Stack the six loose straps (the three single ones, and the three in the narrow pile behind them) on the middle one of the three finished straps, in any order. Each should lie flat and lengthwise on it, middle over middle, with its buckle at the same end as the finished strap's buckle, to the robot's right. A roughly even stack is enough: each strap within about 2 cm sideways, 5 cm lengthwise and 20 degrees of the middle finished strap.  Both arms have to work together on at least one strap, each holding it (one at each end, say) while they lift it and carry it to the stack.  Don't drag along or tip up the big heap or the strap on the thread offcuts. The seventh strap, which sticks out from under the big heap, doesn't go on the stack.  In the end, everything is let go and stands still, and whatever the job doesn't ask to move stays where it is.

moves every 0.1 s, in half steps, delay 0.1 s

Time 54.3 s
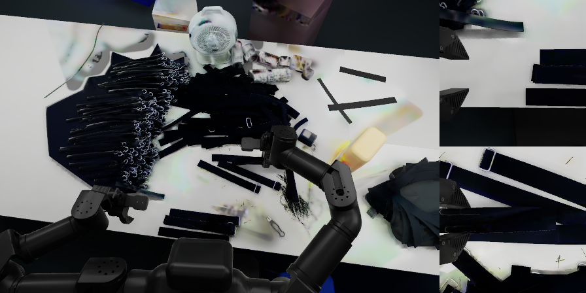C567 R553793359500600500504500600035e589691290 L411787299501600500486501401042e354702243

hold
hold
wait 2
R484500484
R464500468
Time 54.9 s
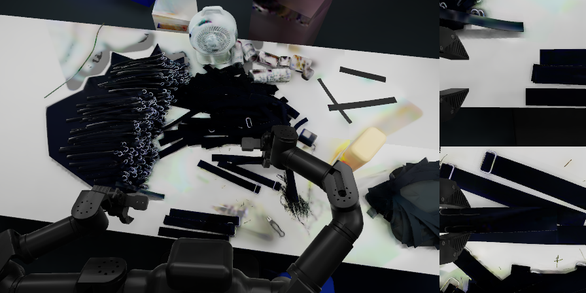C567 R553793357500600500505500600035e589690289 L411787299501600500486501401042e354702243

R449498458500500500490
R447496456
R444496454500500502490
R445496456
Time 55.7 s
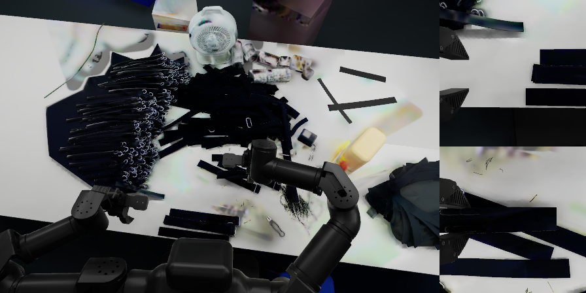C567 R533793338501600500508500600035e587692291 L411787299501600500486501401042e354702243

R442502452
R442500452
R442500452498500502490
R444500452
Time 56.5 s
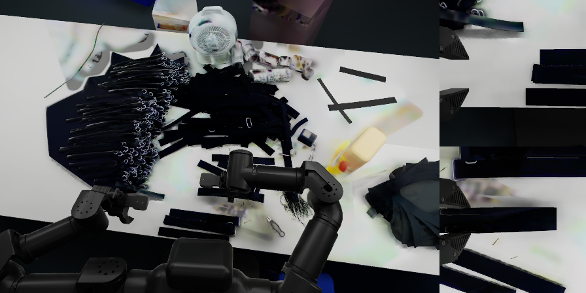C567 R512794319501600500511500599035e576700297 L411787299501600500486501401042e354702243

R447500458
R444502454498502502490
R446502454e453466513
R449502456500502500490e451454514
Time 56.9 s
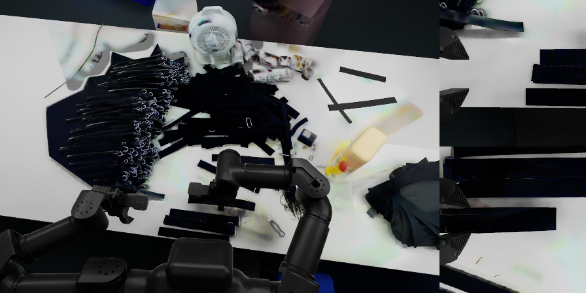C567 R500794308498600499512502599035e567700300 L411787299501600500486501401042e354702243

R460498464
R455500459500502498490
R451502457
R451502457
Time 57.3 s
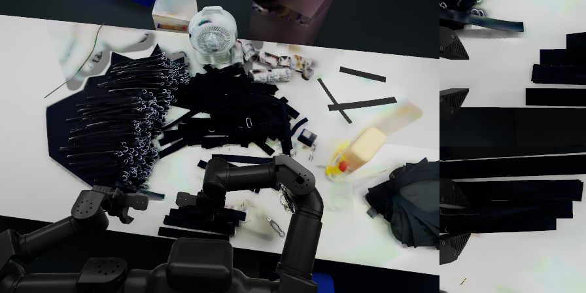C567 R491793299500600499514501599035e558695302 L411787299501600500486501401042e354702243

R451506459
R453512459
R473510475
R484522486
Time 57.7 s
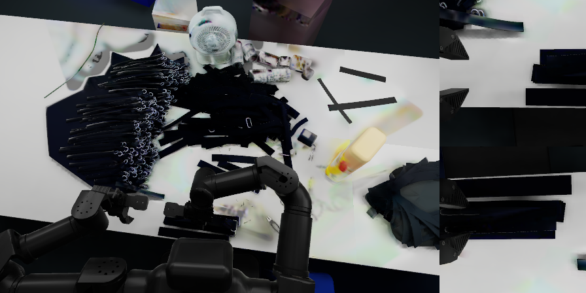C567 R483795292500600500513500599035e549695303 L411787299501600500486501401042e354702243

R482534488e486544504
R484538482e486550502
R486522484
R491518495
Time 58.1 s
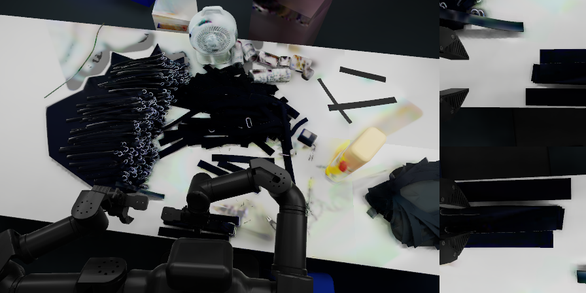C567 R480800289500600499513501599035e546701304 L411787299501600500486501401042e354702243

R496520500
R498522496e504536500
R498518496e504536498
R496516496
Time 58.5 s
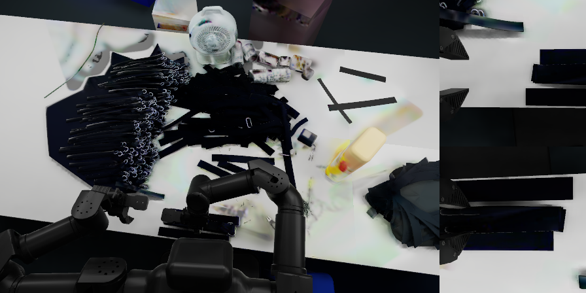C567 R480804289501600500513500599035e546705304 L411787299501600500486501401042e354702243

R496516500
R498516500
R498512498
R498508498500500500514e504520498
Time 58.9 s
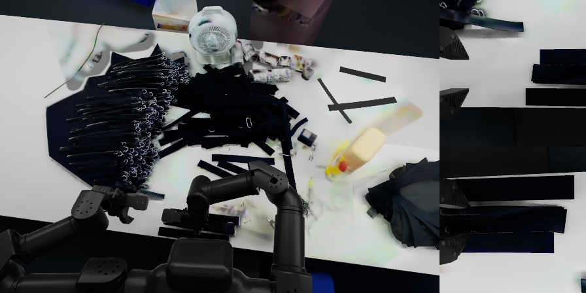C567 R480807290500600500513500599035e546708303 L411787299501600500486501401042e354702243

R498504498500500500508e504518498
R496500496498502502506
R498500500
hold
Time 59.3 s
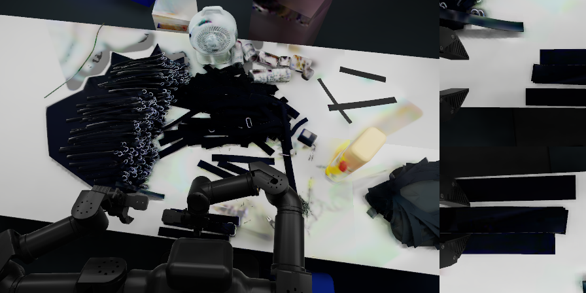C567 R480807289500600500514500599042e547710303 L411787299501600500486501401042e354702243

hold
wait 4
R503472506
R505446511
R516450536
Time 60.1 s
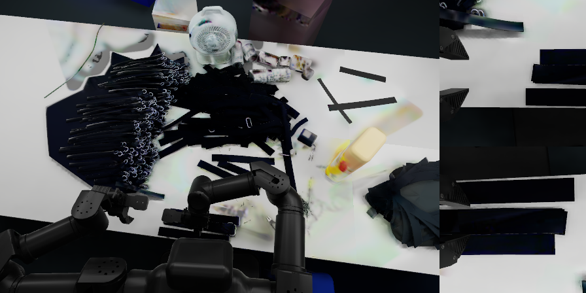C567 R480802289500600499514502599042e549708303 L411787299501600500486501401042e354702243

R530466551
R537482558502500500500
R535490562
R537494558500500500500
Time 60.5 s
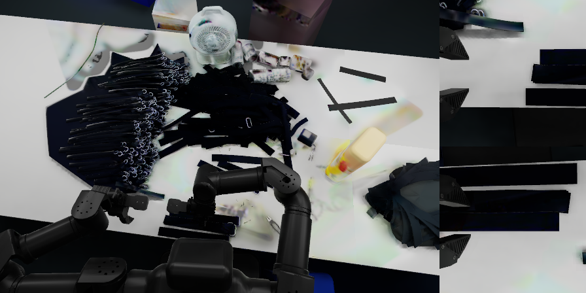C567 R487798301500600500512500599042e554704303 L411787299501600500486501401042e354702243

R537496556e530484497
R537496556500500500500e528476497
R542492564
R541494558502498498505
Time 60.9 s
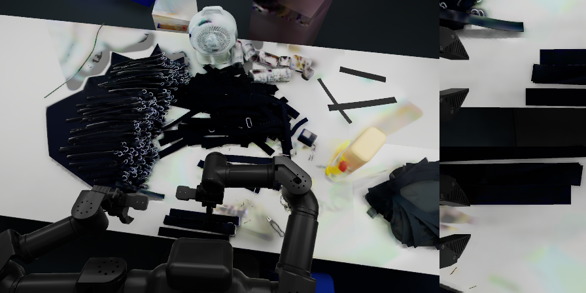C567 R495797312500600500511500599042e560702302 L411787299501600500486501401042e354702243

R537494556500498500505
R536496552500500500505e523458493
R539494556e519444494
R548494565502498498500
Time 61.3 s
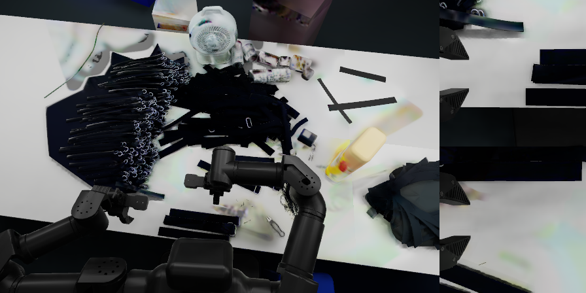C567 R501797323499600499510501599047e565698301 L411787299501600500486501401042e354702243

R548496563
R547496559
R545494559
R543494561502500498500
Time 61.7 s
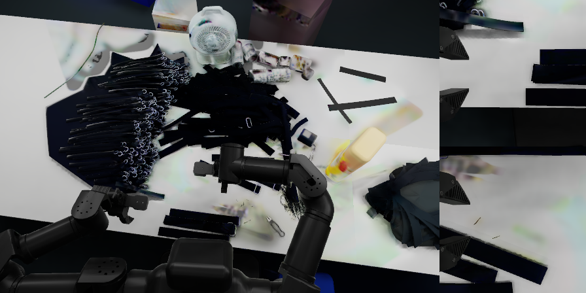C567 R509796335499600499509501600047e569693300 L411787299501600500486501401042e354702243

R545496561
R545496559
R545496561502500498500
R545496561
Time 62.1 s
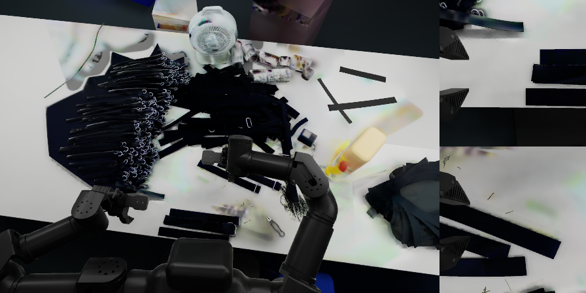C567 R517795347499600500507500600047e570690299 L411787299501600500486501401042e354702243

R545496559
R528498537
R526498533
R524496535500498500500
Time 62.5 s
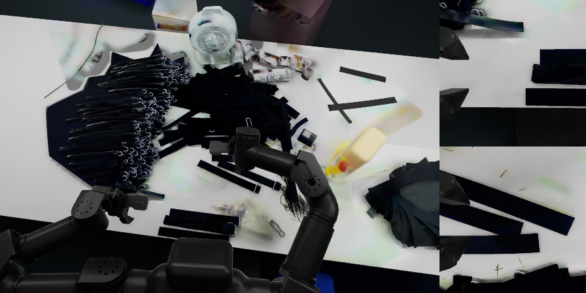C567 R523795356499600500507500600047e570690299 L411787299501600500486501401042e354702243

R528496537
R519498522
R514498518
R514500518
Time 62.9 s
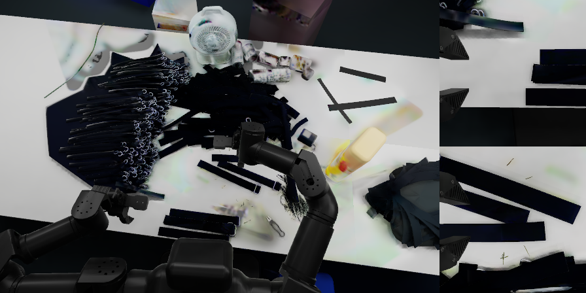C567 R526794361499600500507500600047e570690299 L411787299501600500486501401042e354702243

R516500518
R514502515
R512500513
R512500513
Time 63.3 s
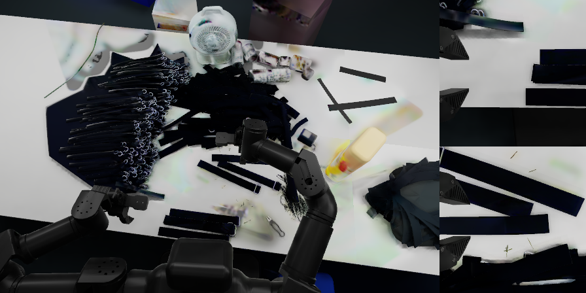C567 R528794364499600500507500600047e569691299 L411787299501600500486501401042e354702243

R512500513e500512502
R511502511e500512502
R505502505
R502500504
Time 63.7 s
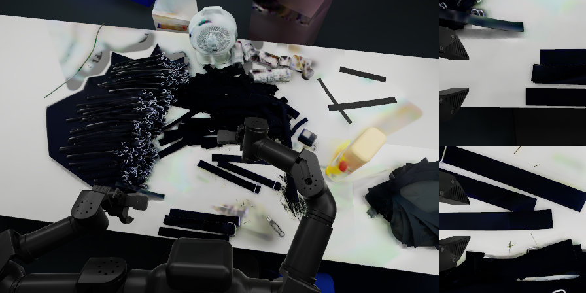C567 R530794366500600500507500600047e569692299 L411787299501600500486501401042e354702243

hold
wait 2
R500526500
R500552500
R502570496
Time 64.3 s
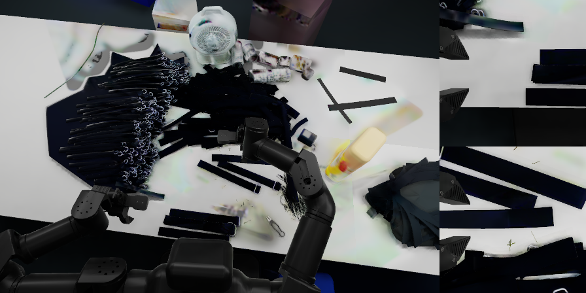C567 R530798367500600501507499600047e569695300 L411787299501600500486501401042e354702243

R504574498
R504562496
R502548496
R502524500500498500460
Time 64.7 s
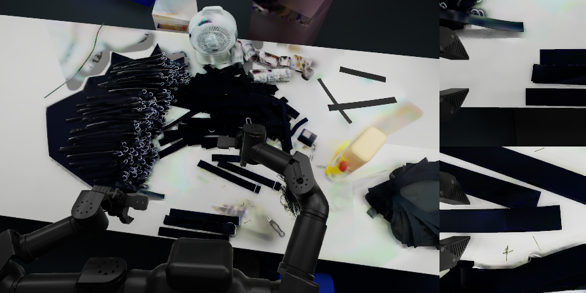C567 R530810366500600500507500600047e567701301 L411787299501600500486501401042e354702243

R502508500500498498460
R504500502500500498463
R504498502500502498466
R504498500500502500466
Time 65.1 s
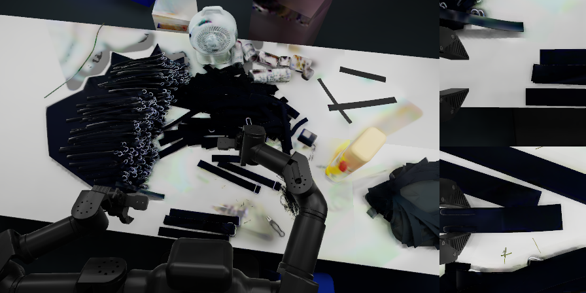C567 R530811366500600500506500600035e566702301 L411787299501600500486501401042e354702243

R502500500500500500466
R500470500
R500440500
R501416494
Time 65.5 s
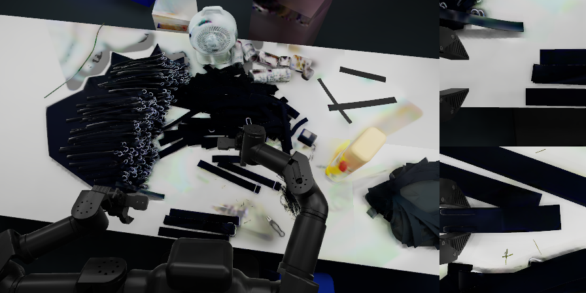C567 R530806365500600499506501600035e568699300 L411787299501600500486501401042e354702243

R498408482e536450484
R497440488e525474489
R496476498
hold
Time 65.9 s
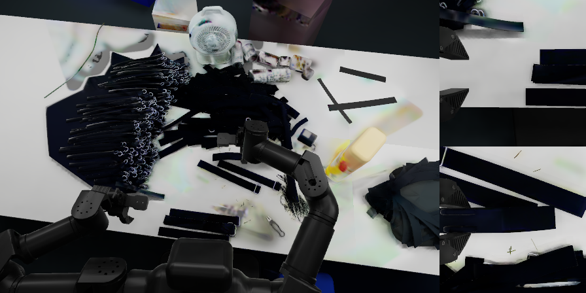C567 R530795363500600500506500600035e572693299 L411787299501600500486501401042e354702243

hold
hold
hold
hold
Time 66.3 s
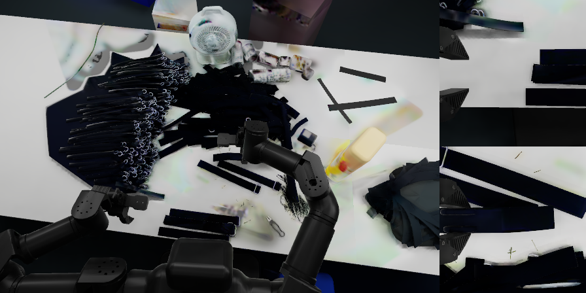C567 R530795363500600500506500600035e572693298 L411787299501600500486501401042e354702243

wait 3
R486500480
R471500459
R460498446500500500490
R459496444
R457498443500502502490
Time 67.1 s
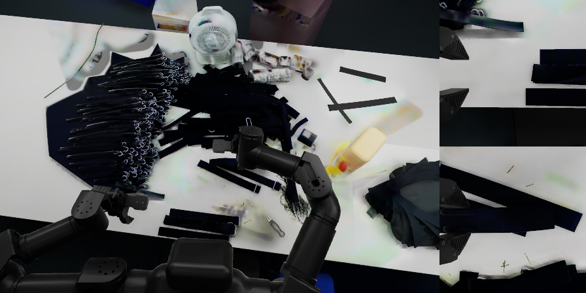C567 R524794353501600500508500600035e573692298 L411787299501600500486501401042e354702243

R457498443
R459500440
R457500441
R457502441498500500490e491526505
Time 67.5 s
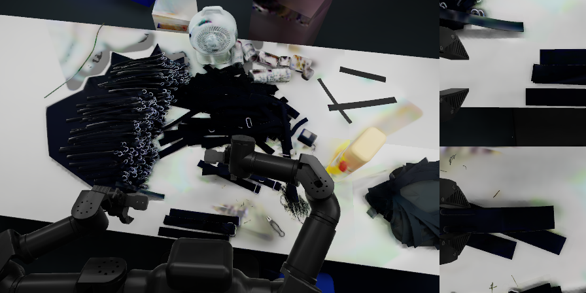C567 R516794342500600501509499600035e572694298 L411787299501600500486501401042e354702243

R455502439e487528508
R452502437498502502490
R455500439
R455500439
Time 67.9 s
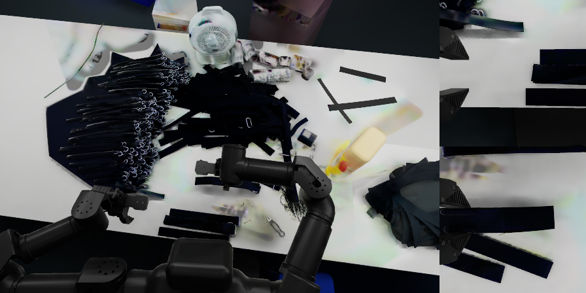C567 R508793330500600501511499599035e570699300 L411787299501600500486501401042e354702243

R455502439e471512509
R455502439498500500490e467504510
R460498448
R458500447500502500490
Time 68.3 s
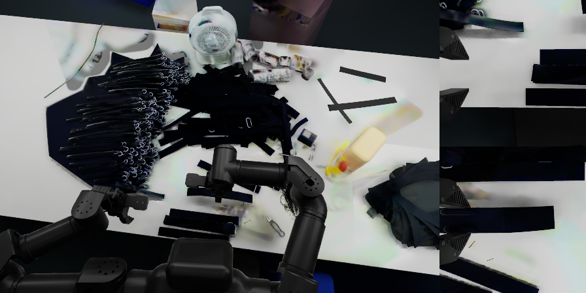C567 R499793318501600500511500599035e564701301 L411787299501600500486501401042e354702243

R459502442
R461502442498502500490e468458506
R464502446e464448506
R470500453
